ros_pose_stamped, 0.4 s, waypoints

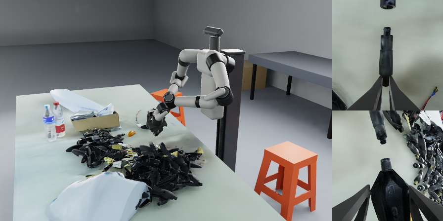R 388 -17 78, 64 54 -54, 72 -19 66, 48. L 398 117 77, -4 -37 -93, -100 -3 6, 8. Camera 903 1706 830, -32 -88 -34, -94 34 0
right_pose: {position: {x: 0.3881, y: -0.0167, z: 0.0779}, orientation: {x: 0.607, y: 0.635, z: 0.476, w: 0.049}}
right_gripper: {position: 0.0482}
left_pose: {position: {x: 0.3979, y: 0.1169, z: 0.0773}, orientation: {x: 0.707, y: -0.680, z: 0.117, w: 0.152}}
left_gripper: {position: 0.0080}

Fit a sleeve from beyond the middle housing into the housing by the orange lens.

right_pose: {position: {x: 0.3883, y: -0.0146, z: 0.0800}, orientation: {x: 0.605, y: 0.633, z: 0.480, w: 0.048}}
right_gripper: {position: 0.0044}
left_pose: {position: {x: 0.3987, y: 0.1154, z: 0.0783}, orientation: {x: 0.710, y: -0.677, z: 0.120, w: 0.150}}
left_gripper: {position: 0.0000}
